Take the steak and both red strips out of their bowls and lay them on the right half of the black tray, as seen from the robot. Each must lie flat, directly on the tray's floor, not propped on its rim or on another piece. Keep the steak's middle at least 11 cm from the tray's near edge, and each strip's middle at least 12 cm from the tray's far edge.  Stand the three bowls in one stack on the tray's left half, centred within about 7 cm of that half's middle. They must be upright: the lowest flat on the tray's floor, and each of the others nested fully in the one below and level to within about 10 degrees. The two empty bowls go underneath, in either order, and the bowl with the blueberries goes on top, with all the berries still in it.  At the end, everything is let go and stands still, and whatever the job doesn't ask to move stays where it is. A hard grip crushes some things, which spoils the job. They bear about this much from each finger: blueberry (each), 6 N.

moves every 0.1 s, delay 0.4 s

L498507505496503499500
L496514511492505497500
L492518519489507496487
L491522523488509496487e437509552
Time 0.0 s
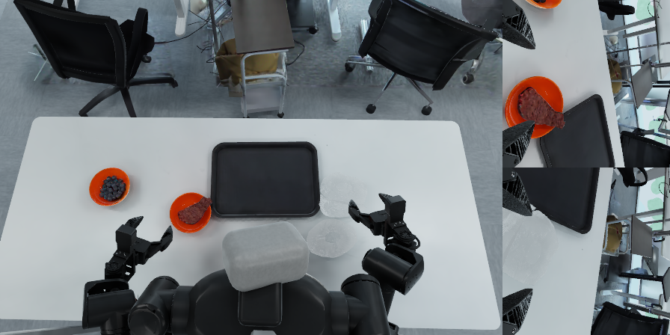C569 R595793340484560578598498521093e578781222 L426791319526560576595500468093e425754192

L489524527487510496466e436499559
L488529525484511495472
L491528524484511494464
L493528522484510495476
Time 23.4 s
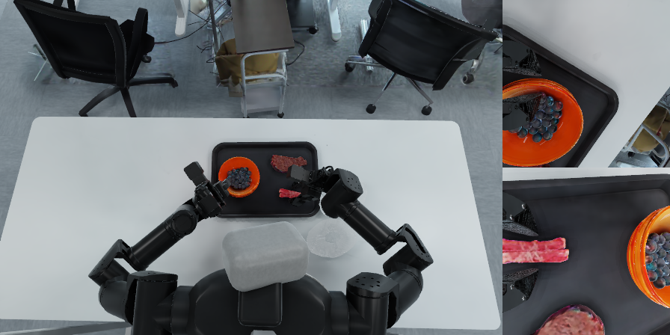C569 R538836352457590510521499598045e609762277 L473820358506586551584468544024e405769267

R516432499 L466465481501500500514
R528431497502500500509 L452470483501499501525
R537437494502500500509 L449478486501500501519
R541458493502500499513 L456487490501500502520
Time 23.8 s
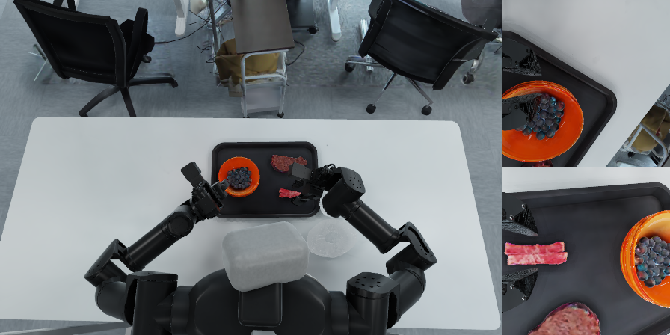C569 R540821350457590509521501598045e614757277 L468811352507586551583467544030e397762264

R537474492502500499509 L465492493501500502512
R522490492500500500505e511494485 L483497495500500501507
R508497498e502501495 L493498498
hold
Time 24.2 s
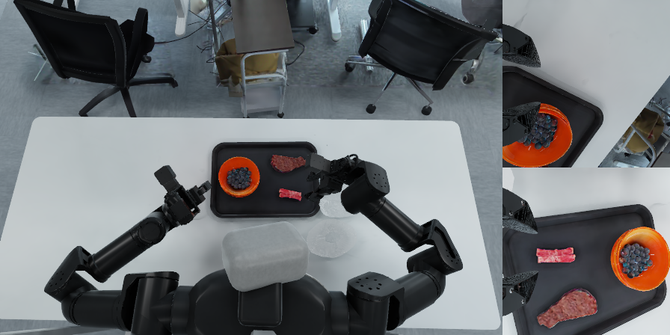C569 R552800347457590510520498598054e622749275 L452803348507585552583467544053e385749258

hold
hold
hold
hold
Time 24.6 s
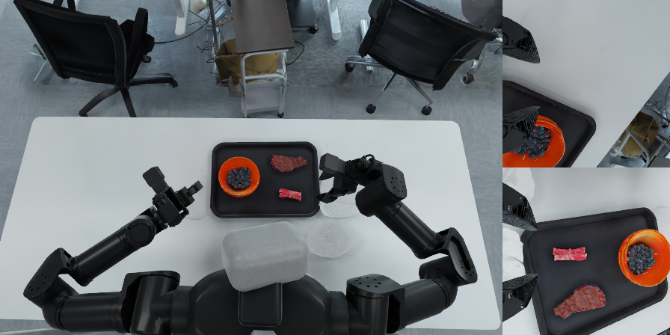C569 R558798345457590510520498598059e626746271 L447803347506585552583467544059e380740256

hold
hold
hold
hold
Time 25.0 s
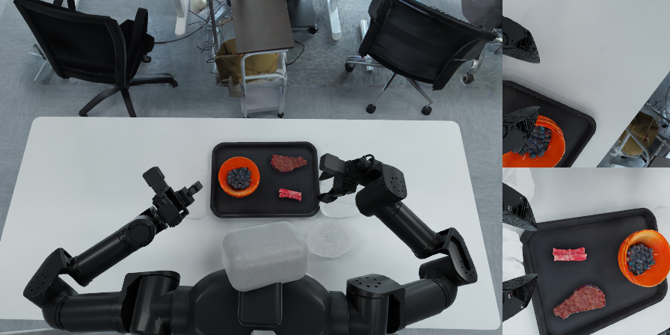C569 R558798345457590510520498598059e626746271 L447802347506585552584467544059e380740256

hold
hold
hold
hold
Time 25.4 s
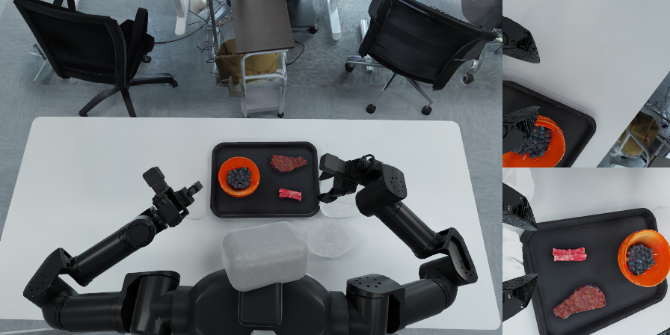C569 R558798345457590510520498598059e626746271 L447802347506585552584467544059e380740256

done
